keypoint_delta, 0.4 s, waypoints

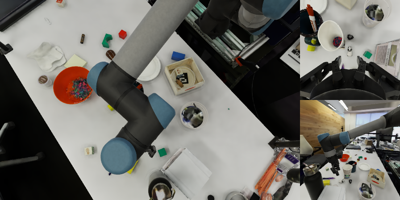R -29 687 55, 14 97 21, 82 1 -57, 50. Camera 806, 0 96 28, 100 0 0

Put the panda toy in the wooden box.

R502530502496500502504500498
